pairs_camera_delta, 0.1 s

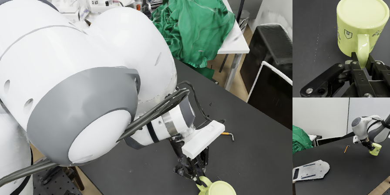R 165 249 793, 40 87 29, -74 49 -45, 18. Camera 876, 0 -65 -76

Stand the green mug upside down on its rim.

position x=+18 y=+22 z=+46 rotation rx=-7.5 ry=+3.6 rz=-9.2 grip=-18
